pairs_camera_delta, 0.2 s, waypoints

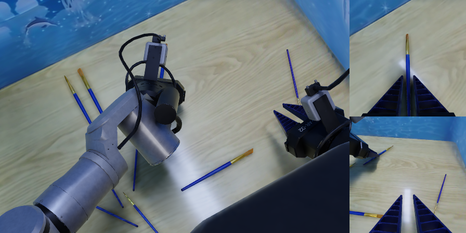R 214 -13 804, -49 -45 74, 80 -57 18, 23. L -33 -82 925, 8 -39 92, 99 12 -4, 21. Camera 874, 0 -30 -95

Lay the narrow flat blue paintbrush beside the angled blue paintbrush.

R: position x=+0 y=+0 z=+0 grip=-1 | L: position x=-1 y=+3 z=+4 rotation rx=-0.1 ry=-0.2 rz=+0.2 grip=+1
